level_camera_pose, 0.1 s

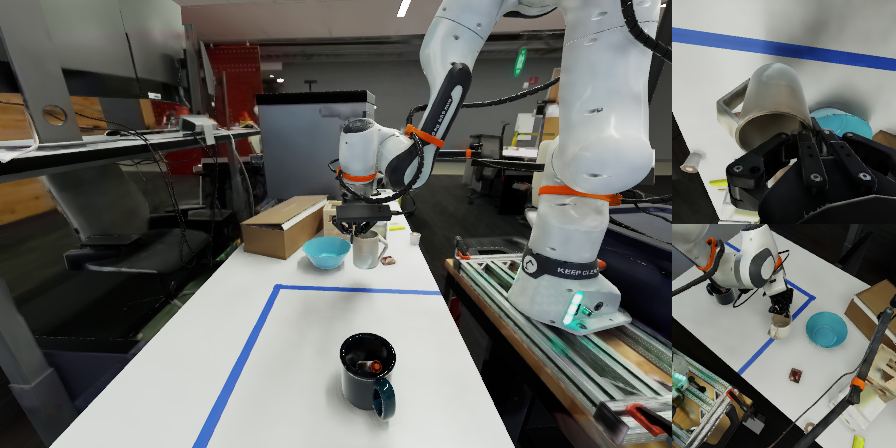R 49 334 740, -1 94 34, -100 1 -4, 7. Camera 496, 0 36 93, 100 1 0
R512584435499594534400501496007

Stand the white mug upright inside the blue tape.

R512583426499593536400500499000
